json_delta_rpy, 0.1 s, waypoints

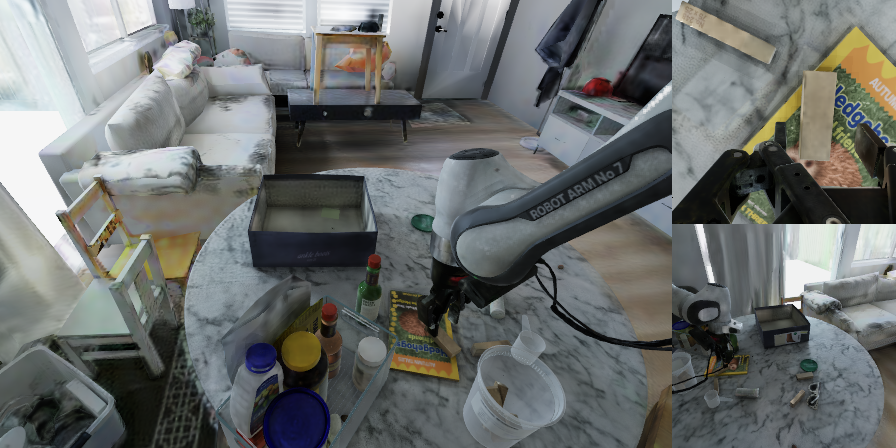R 503 10 52, -17 3 -99, 16 99 1, 55. Camera 371 443 586, 57 -55 -61, -66 -75 5

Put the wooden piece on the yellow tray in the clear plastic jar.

{"arm": {"position": {"x": -6.9, "y": 1.6, "z": -20.9}, "rotation": {"roll": -0.1, "pitch": 0.0, "yaw": -0.2}, "grip": 0.63}}
